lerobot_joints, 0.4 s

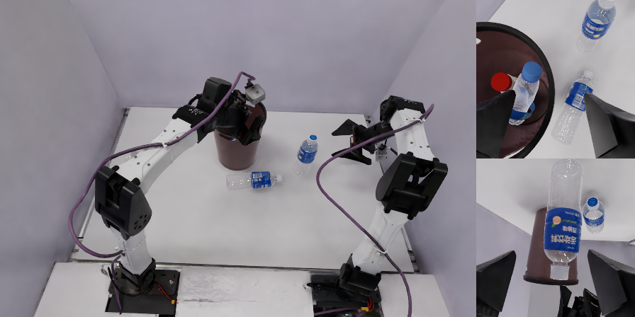R joints -16 122 116 -82 -30 82, 430 -310 181, 16 47 -87, -98 16 -10, 85. L joints -30 105 102 -29 23 14, 417 -4 273, 47 -73 -49, -84 -54 0, 85. Camera -125 29 874, 57 0 -82, 3 -100 1
{"right_j1.pos": -16.2, "right_j2.pos": 122.0, "right_j3.pos": 116.0, "right_j4.pos": -82.1, "right_j5.pos": -30.0, "right_j6.pos": 82.1, "right_grip.pos": 100, "left_j1.pos": -29.8, "left_j2.pos": 105.4, "left_j3.pos": 101.7, "left_j4.pos": -29.0, "left_j5.pos": 23.5, "left_j6.pos": 14.1, "left_grip.pos": 100}

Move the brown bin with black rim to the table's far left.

{"right_j1.pos": -16.6, "right_j2.pos": 121.2, "right_j3.pos": 115.2, "right_j4.pos": -82.4, "right_j5.pos": -30.8, "right_j6.pos": 81.2, "right_grip.pos": 100, "left_j1.pos": -30.6, "left_j2.pos": 107.6, "left_j3.pos": 98.3, "left_j4.pos": -22.4, "left_j5.pos": 24.2, "left_j6.pos": 14.3, "left_grip.pos": 100}
